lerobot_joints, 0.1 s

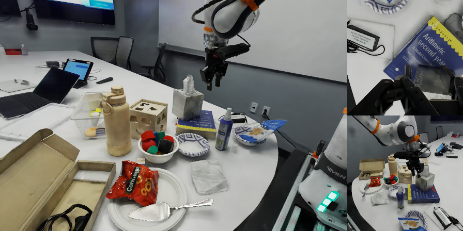R joints -1 -6 -5 -137 -17 132 14, 478 -92 239, 0 -21 -98, 17 96 -20, 46. Camera 75 565 446, 63 -65 -43, -70 -71 6
{"j1.pos": -1.5, "j2.pos": -6.1, "j3.pos": -4.7, "j4.pos": -137.2, "j5.pos": -16.7, "j6.pos": 132.1, "j7.pos": 13.8, "grip.pos": 52}

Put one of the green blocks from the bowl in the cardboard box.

{"j1.pos": 1.0, "j2.pos": -8.9, "j3.pos": -1.0, "j4.pos": -140.2, "j5.pos": -19.9, "j6.pos": 132.5, "j7.pos": 18.3, "grip.pos": 52}
